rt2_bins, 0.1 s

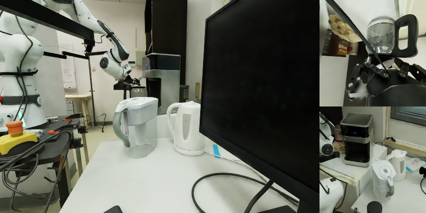R 576 343 165, 64 62 -46, -72 69 -7, 88. Camera 364 -817 221, 34 92 -19, 94 -34 0

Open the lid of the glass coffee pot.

0 129 129 129 127 127 134 0
